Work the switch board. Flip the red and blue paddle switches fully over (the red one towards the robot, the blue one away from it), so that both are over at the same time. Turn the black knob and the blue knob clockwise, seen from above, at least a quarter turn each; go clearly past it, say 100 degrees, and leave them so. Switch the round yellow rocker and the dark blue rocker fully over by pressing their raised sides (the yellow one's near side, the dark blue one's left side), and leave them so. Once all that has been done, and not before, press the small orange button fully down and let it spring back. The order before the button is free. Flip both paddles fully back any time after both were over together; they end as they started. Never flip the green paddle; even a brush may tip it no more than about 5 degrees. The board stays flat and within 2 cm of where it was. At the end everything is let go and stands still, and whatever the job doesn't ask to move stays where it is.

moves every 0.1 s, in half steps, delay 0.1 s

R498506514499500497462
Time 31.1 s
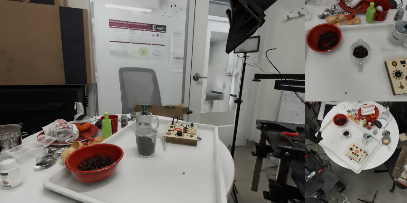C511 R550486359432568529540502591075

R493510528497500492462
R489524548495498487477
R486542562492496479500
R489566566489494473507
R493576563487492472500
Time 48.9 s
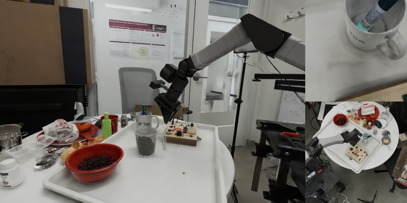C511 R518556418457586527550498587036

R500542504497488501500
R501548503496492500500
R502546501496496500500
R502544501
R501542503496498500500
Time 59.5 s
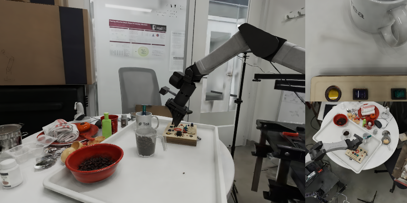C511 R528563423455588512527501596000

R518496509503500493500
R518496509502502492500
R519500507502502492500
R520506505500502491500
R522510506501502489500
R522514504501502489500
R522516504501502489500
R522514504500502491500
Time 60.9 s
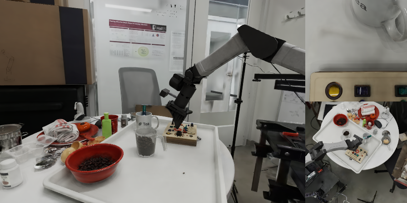C511 R529565422457589511527502596000

R516502508502500492500
R510498507
R504496506
R497494505
R496494505
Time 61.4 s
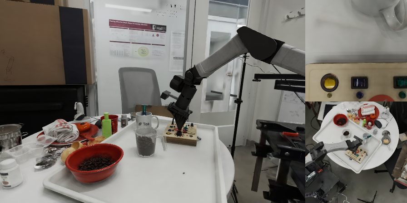C511 R532567422461591511527501596000

R494494504
R496496500
R496498500
hold
hold
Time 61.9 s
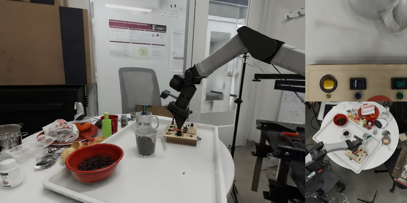C511 R532566423461591511527500596000

R512500497500500496500
R529500494496502489500
R542500491494502484500
R551500486494502480500
R552498489494500480500
R547494489495500482500
R536492490495500487500
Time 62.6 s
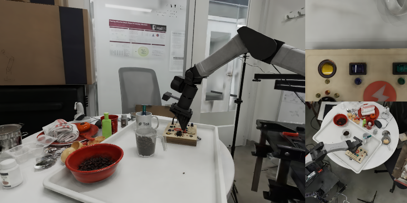C511 R537567422467594509527500596000

R533494491495500487500
R528470498500502491500
R520448505504502495500
R513428510506502501500
R508406515510502502500
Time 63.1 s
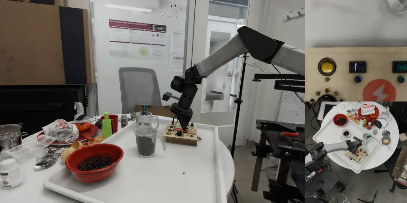C511 R537567421468594509526500596000

R508398521511504505500
R507398528514502509500
R511414534514502509500
R517434534512502508500
R527458532506500505500
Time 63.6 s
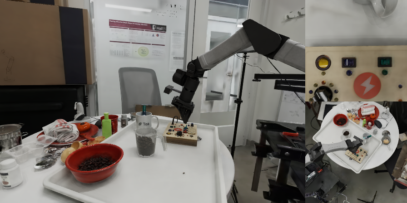C511 R539559425468594512527497596000

R530474530
R525492516502500501500
R518506504498498499500
R508510493
R507520486495498497500
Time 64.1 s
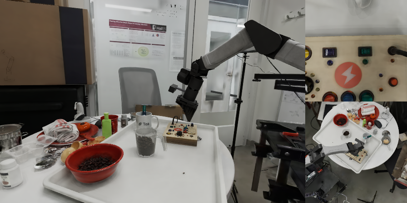C511 R544558429468594514528495596000

R507528481493498497500
R509536480491498496500
R509536480491498496500
R509534480491500496500
R509530482493500497500
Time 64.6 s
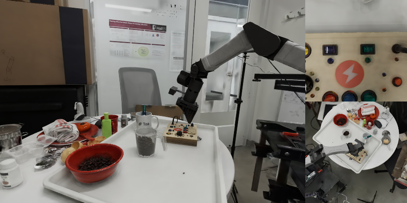C511 R545561429470594512528497596000

R506526483493500497500
R506526483493500497500
R507528481493500497500
R506524483493500497500
R505518485495500497500
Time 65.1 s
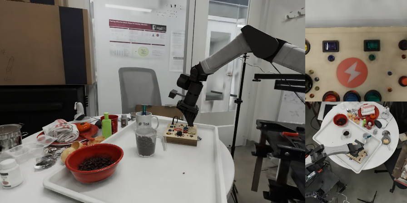C511 R546564428471595510528498596000

R504514486
R504512486
R504512486
R504512486
R504512486
R503512488
R502508490
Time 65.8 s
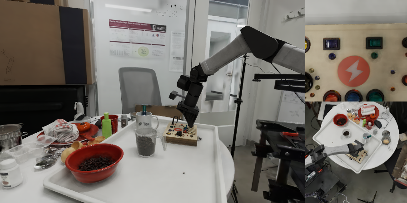C511 R547566427472595509528499596000

R498504495
R497502496
R496498500
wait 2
R484498506503498508500
R468498511504498515500
R457498515506498520500
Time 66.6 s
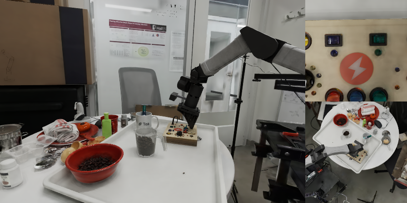C511 R547567426472596508528500596000

R449498518507500523500
R449498518507500523500
R453500515506500520500
R461498513506500516500
R469498510505500513500
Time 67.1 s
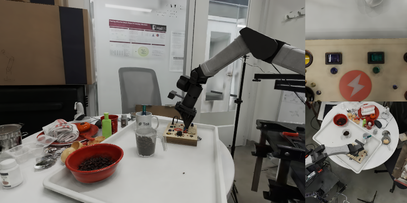C511 R542567428464593510527500596000

R472472513507500512500
R473446520512500512500
R470420526516500514500
R466394530518500517500
R459382536521498521500
R455368539525498523500
R450382536524498524500
R449402533521498525500
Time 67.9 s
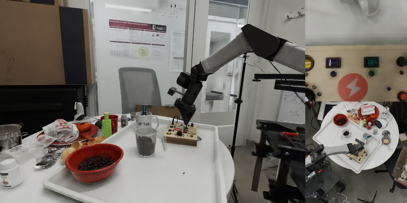C511 R540562429461591513528499596000

R449420529518498524500
R451430524516500523500
R455440521512500521500
R455450521512500521500
R465474512508500515500
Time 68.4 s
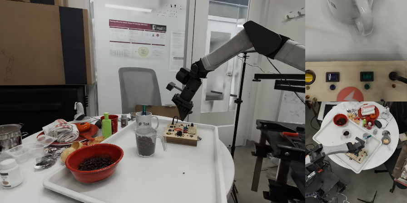C511 R536558431455588516527497596000

R474494508504500511500
R480502504501500507500
R487514499498500504500
R491524496
R493526497497500501500
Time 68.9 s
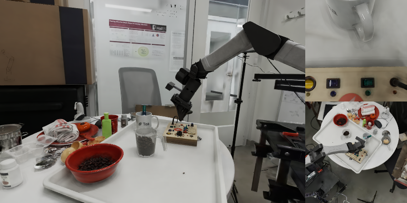C511 R535559431453587516528498596000

R491514500
R490512502
R488506501
R488504503500500504500
R488506501
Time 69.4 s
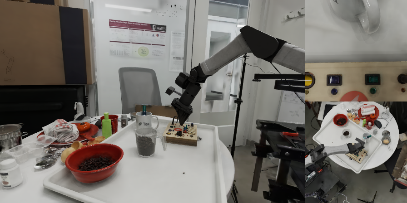C511 R535564430455588514528499596000

R490508502
R490506502501500503500
R489504504
R489502504
R489500504
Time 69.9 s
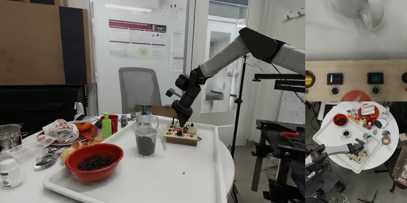C511 R536566429455589513527500596000

R489498506
R489498506
R489498504
R489498504
R489498504
R493500501
